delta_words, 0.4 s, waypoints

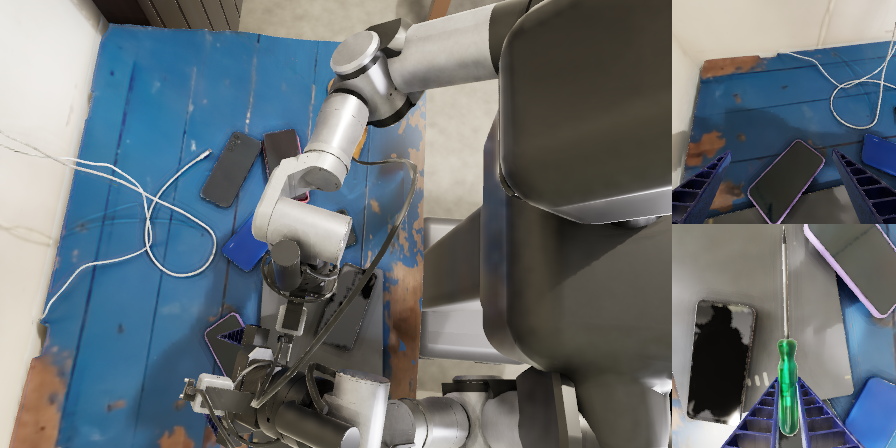R -61 831 56, -6 95 -30, -98 0 19, 19. L -190 718 -74, -80 58 18, 22 0 98, 103. Camera 917, 1 97 22, 100 -1 0

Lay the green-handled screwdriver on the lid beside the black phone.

R left 2 down 19 near 10 tipaway 0 close 19
